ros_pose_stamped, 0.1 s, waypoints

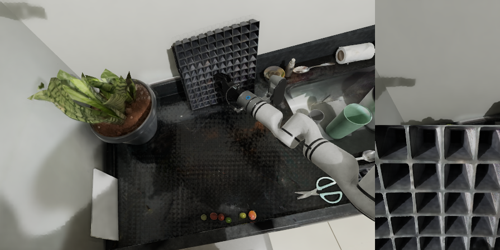R 600 -131 126, 88 40 -25, -27 0 -96, 30. L 525 222 603, 63 -7 -77, -14 -99 -3, 62. Camera 149 -38 718, 45 8 -89, -17 -97 -17
right_pose: {position: {x: 0.6000, y: -0.1307, z: 0.1263}, orientation: {x: -0.641, y: 0.463, z: -0.301, w: 0.533}}
right_gripper: {position: 0.0304}
left_pose: {position: {x: 0.5254, y: 0.2219, z: 0.6027}, orientation: {x: 0.939, y: -0.072, z: 0.336, w: 0.009}}
left_gripper: {position: 0.0620}

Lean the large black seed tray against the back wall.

right_pose: {position: {x: 0.6046, y: -0.1294, z: 0.1236}, orientation: {x: -0.640, y: 0.464, z: -0.301, w: 0.533}}
right_gripper: {position: 0.0000}
